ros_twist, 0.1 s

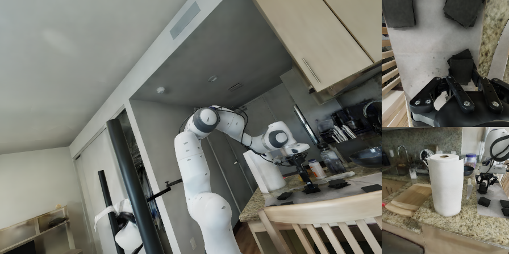R 549 3 33, 0 0 -100, 82 57 0, 43. Camera -203 -599 346, 41 89 22, 87 -31 -38

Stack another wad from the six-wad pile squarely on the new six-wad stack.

twist: {linear: {x: -0.115, y: 0.021, z: 0.011}, angular: {x: -0.01, y: 0.00, z: 0.06}}
gripper: {position: 0.033}
